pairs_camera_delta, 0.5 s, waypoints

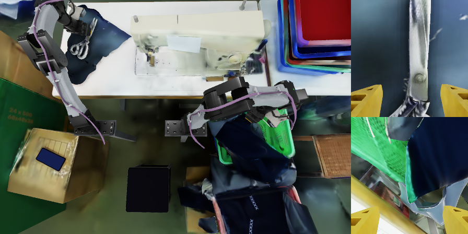R 365 -23 804, 1 20 98, -65 75 -15, 57. L -499 -462 940, 9 -8 99, 97 22 -7, 54. Camera 873, -2 -20 -98

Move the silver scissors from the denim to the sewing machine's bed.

R: grip=-1 | L: position x=+5 y=+18 z=+2 rotation rx=-0.2 ry=+0.2 rz=+0.0 grip=-1
